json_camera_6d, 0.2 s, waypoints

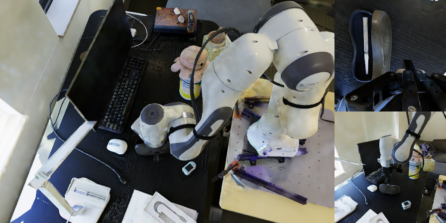R -42 167 1071, 1 46 89, 13 88 -46, 0. Camera 1161, -1 -44 -90
{"arm": {"position": [-0.042, 0.167, 1.071], "rotation": [0.991, -0.122, 0.053, 0.132, 0.877, -0.462], "gripper": 0.000}}

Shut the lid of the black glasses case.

{"arm": {"position": [-0.050, 0.189, 1.099], "rotation": [0.992, -0.119, 0.046, 0.127, 0.891, -0.436], "gripper": 0.000}}
